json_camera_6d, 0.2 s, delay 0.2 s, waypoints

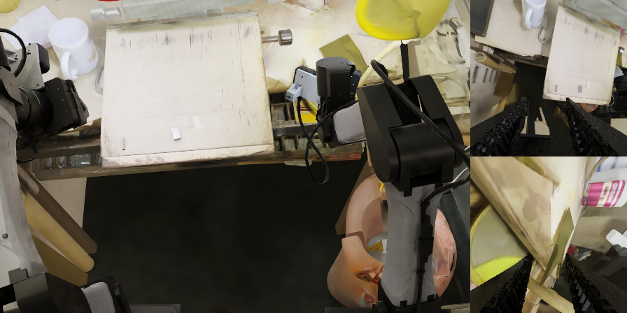R 230 -167 1037, 28 -50 82, 13 -83 -54, 51. L -258 -59 736, 14 0 99, 93 -35 -13, 59. Camera 854, -2 -46 -89
{"right": {"position": [0.230, -0.167, 1.037], "rotation": [-0.953, -0.254, 0.168, 0.126, -0.830, -0.543], "gripper": 0.051}, "left": {"position": [-0.258, -0.059, 0.736], "rotation": [-0.342, -0.938, 0.049, 0.929, -0.345, -0.133], "gripper": 0.059}}

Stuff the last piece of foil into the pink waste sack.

{"right": {"position": [0.227, -0.170, 1.043], "rotation": [-0.908, -0.352, 0.227, 0.306, -0.927, -0.216], "gripper": 0.060}, "left": {"position": [-0.258, -0.059, 0.736], "rotation": [-0.344, -0.938, 0.050, 0.929, -0.347, -0.130], "gripper": 0.060}}
